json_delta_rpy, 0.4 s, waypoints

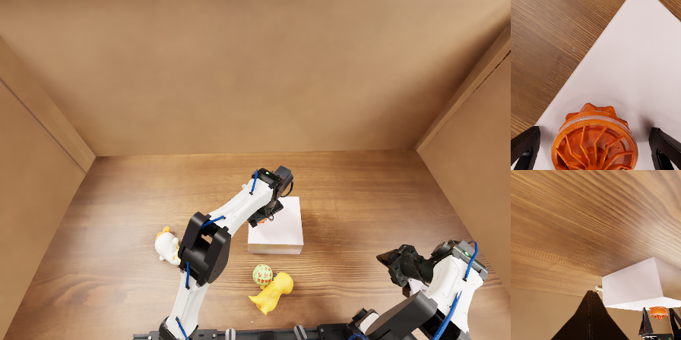R 186 -350 138, 49 33 -81, -56 83 0, 0. L 360 8 109, 15 11 -98, 54 -84 -1, 82. Camera -41 42 873, 62 -2 -78, -4 -100 0

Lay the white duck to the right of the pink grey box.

{"right": {"position": {"x": -0.1, "y": 0.1, "z": -0.1}, "rotation": {"roll": 0.0, "pitch": 0.1, "yaw": 0.0}}, "left": {"position": {"x": -4.7, "y": 1.9, "z": 39.4}, "rotation": {"roll": 0.2, "pitch": 0.2, "yaw": -0.3}, "grip": 0.87}}
